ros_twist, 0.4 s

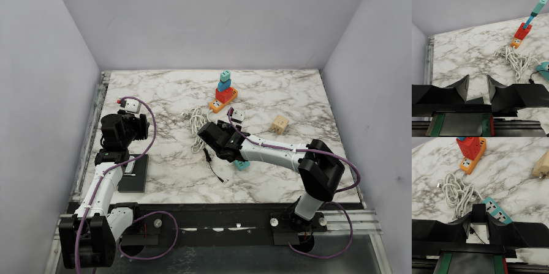R 310 -38 118, 80 -14 -58, -26 -95 -14, 37. L 339 276 183, 91 -22 -34, -24 -97 0, 45. Camera -168 41 960, 49 -1 -87, -1 -100 0

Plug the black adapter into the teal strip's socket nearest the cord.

right_twist: {linear: {x: 0.009, y: -0.041, z: 0.035}, angular: {x: 0.37, y: 0.53, z: -0.31}}
right_gripper: {position: 0.000}
left_twist: {linear: {x: 0.000, y: 0.000, z: 0.000}, angular: {x: 0.00, y: 0.00, z: 0.00}}
left_gripper: {position: 0.045}
